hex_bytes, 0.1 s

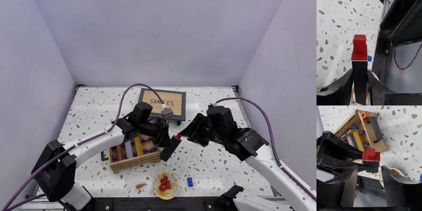R 126 616 339, -45 67 59, 76 63 -14, 42. L 69 677 327, 91 42 -6, 21 -57 -80, 20. Camera 871, 2 78 62, 100 -2 0

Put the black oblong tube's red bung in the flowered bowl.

7FD80584B7CE7E1800843800800800800800800FFF
